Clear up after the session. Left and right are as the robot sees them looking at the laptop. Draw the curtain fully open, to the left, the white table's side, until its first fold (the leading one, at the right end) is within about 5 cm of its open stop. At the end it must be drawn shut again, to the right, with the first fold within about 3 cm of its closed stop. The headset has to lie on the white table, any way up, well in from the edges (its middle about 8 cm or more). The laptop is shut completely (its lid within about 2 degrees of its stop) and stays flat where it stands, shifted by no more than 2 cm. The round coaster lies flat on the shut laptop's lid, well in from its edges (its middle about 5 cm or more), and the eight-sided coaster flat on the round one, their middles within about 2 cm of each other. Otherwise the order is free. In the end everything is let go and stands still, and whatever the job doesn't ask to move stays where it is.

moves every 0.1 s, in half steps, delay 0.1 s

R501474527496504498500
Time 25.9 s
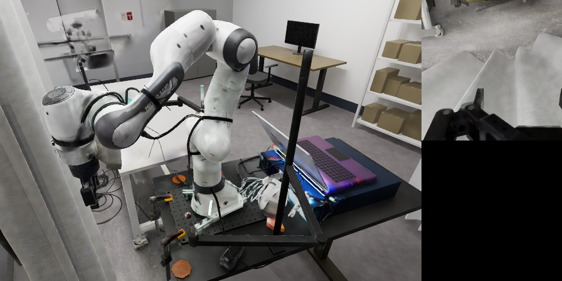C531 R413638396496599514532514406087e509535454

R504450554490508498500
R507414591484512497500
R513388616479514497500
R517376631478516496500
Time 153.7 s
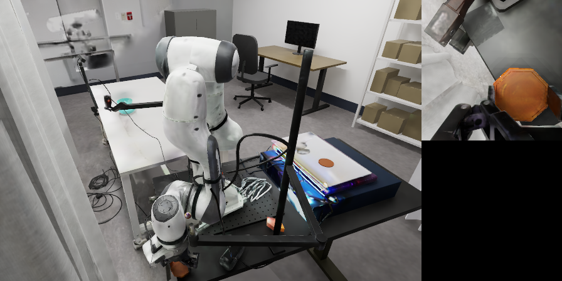C531 R475704384502598519599501484063e490540426

R580318550501464498490
R585314563498456499490
R582318571497450501490
R571324576493442501490
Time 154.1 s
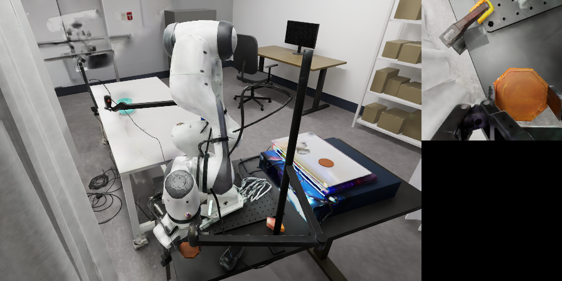C531 R484680388500597523600499503063e490535458

R558332579491436500490
R547336581490432498490
R542342581488430497490
R539344577488430497490
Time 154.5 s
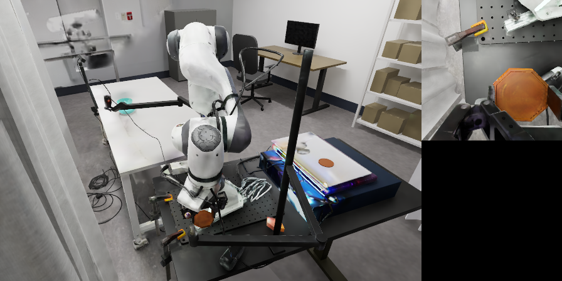C531 R494655396495598521594498535063e486545492

R539342573488430497490
R542340572489430495490
R543340570492430494490
R541342569494430495490
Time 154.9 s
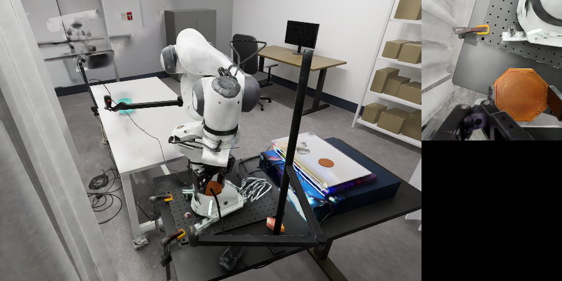C531 R501632406490599513575499566063e475561511

R539342568495430496490
R540344571495430496490
R540344571497430497490
R543344575498434495490
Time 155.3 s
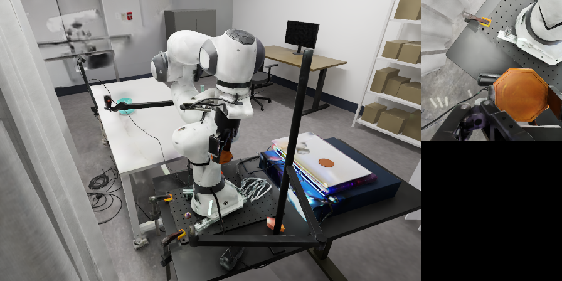C531 R508609415489599505546500589063e464569513

R543344579500438491490
R556360585499440488490
R565378589501440487490
R586440590503458493490
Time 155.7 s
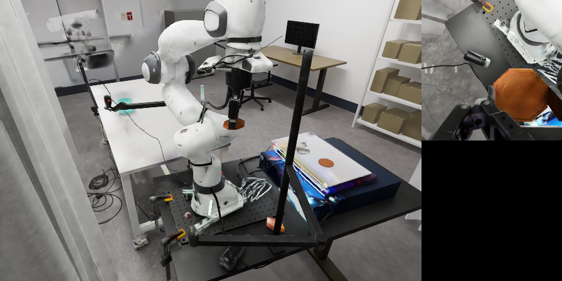C531 R518587426495600499514502599063e457569509

R603492587504476500490
R611546579505490504490
R617576571504500506490
R618594565502504505490
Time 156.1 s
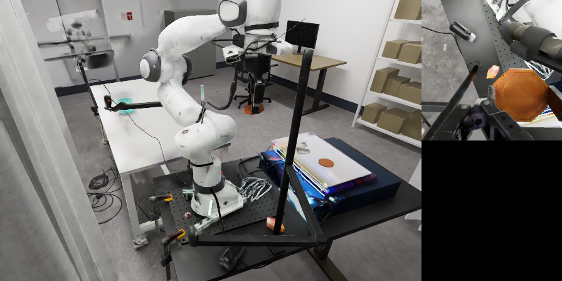C531 R535585441498600499496501600063e455568507

R614602563501508503490
R612602562501508503490
R611600564501508503490e516472485
R612598567501508503490
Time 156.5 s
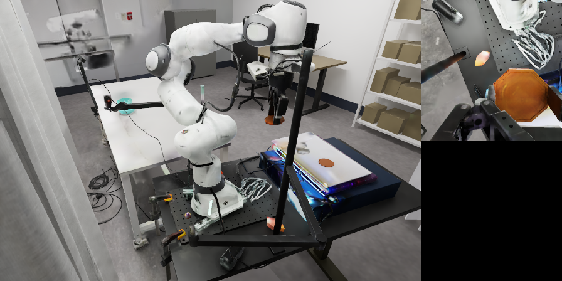C531 R555600451497600499495501600063e460566508

R616596569502506501490
R617596571502506501490
R617596571501506503490
R618594569503506503490
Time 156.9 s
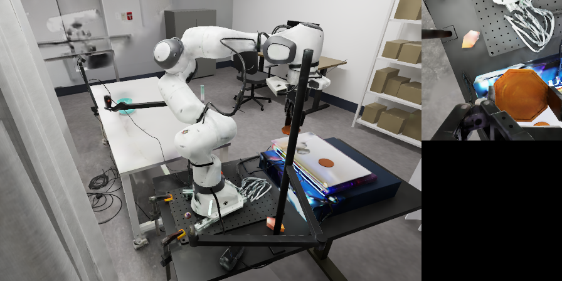C531 R574616461497600498494501600063e467561507

R620592568503506503490
R628586567503506503490
R633584570505508504490
R634582572505508504490e639432441
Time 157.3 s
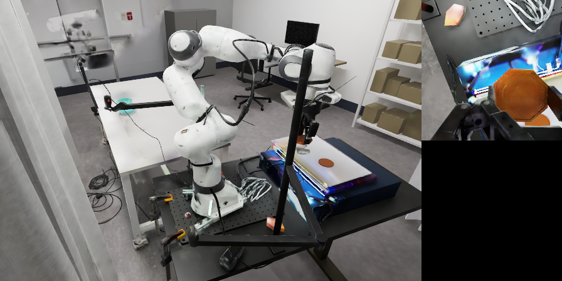C531 R592632472497600497494503600063e479555505

R637582576506506505490e650438432
R638580579507506503490
R639580577507504503490
R620564564505504504490
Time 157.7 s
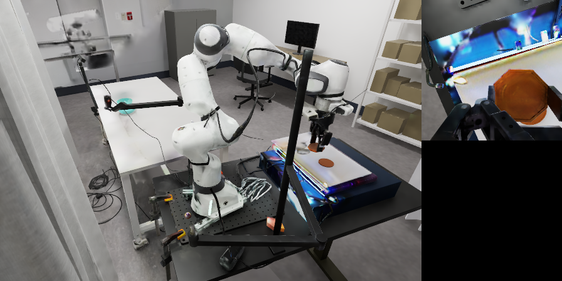C531 R611648483496600498494502600063e499549500

R605550555503504503490
R578530536
R556522526497506501490
R531512514496506500490
